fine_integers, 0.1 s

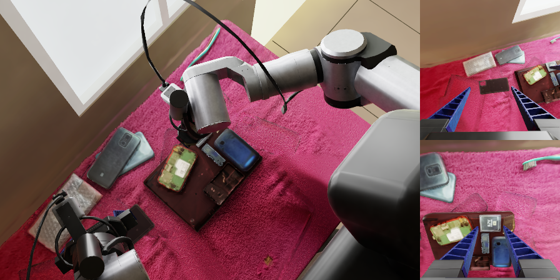R 440 -70 60, 18 -1 -98, -2 -100 1, 59. L 436 256 196, 54 -15 -83, -25 -97 0, 98. Camera 169 193 1183, 20 -22 -95, -76 -65 -1
44044,-6957,5976,31158,-333,2876,5879,43626,25623,19619,29055,-3727,8961,9848

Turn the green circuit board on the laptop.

44190,-8044,8757,31173,-402,2938,5768,43572,18977,17281,29534,-6246,5450,9446
